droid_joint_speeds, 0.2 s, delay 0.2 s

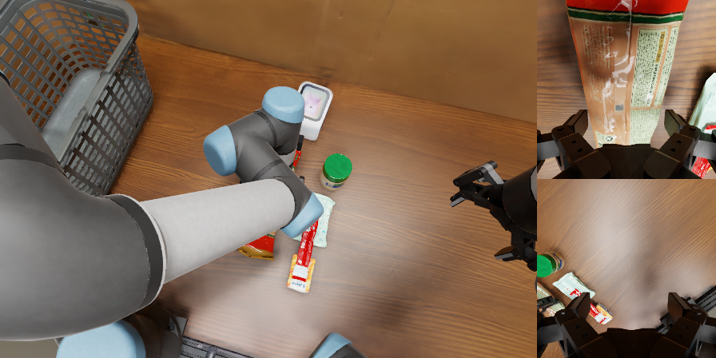R joints -204 -117 116 -89 -90 19, 325 -246 325, -3 1 -100, -67 -74 1, 85. L joints -216 -72 124 -126 -102 -35, 370 83 29, -35 0 -94, 0 -100 0, 85. Camera 141 24 820, 33 9 -94, 26 -97 0

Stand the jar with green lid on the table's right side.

[0.00, 0.00, 0.00, 0.00, 0.00, 0.00, 0.00, 0.13, -0.28, -0.21, 0.51, 0.04, 0.13, 0.00]
